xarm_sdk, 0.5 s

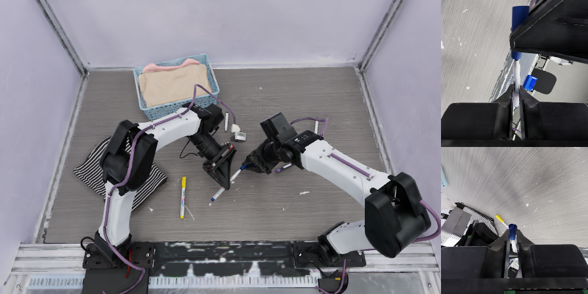R 249 -79 119, 34 37 -87, -62 -61 -50, 12. L 184 -13 116, -57 -64 -51, -33 -39 86, 9. Camera -159 -9 949, 49 1 -87, 0 -100 -2
right.set_servo_cartesian([248.5, -78.8, 119.1, -150.1, 1.1, -44.6])
right.set_gripper_position(120)
left.set_servo_cartesian([184.3, -13.4, 115.6, 120.7, 0.7, -41.2])
left.set_gripper_position(90)

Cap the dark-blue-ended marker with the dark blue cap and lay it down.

right.set_servo_cartesian([241.1, -70.0, 118.4, -150.4, 1.1, -42.6])
right.set_gripper_position(0)
left.set_servo_cartesian([184.3, -13.4, 115.6, 120.6, 0.8, -41.2])
left.set_gripper_position(0)
